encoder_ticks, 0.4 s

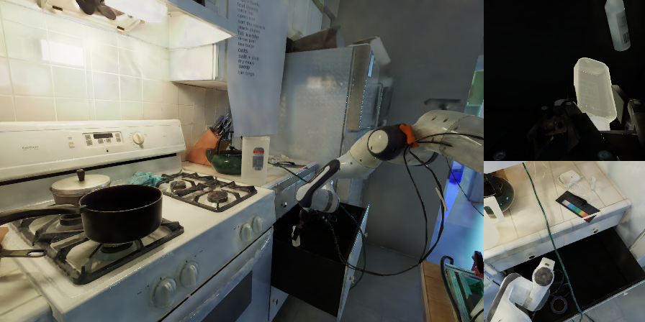R joints -42 74 9 -75 11 160 -53, 614 -407 -281, 29 3 -96, -6 100 2, 40. Camera 262 658 328, 54 -81 -21, -83 -56 5
1568,2887,2151,1200,2172,3867,1446,40

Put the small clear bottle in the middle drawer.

1534,3087,2202,1329,2165,4005,1373,0
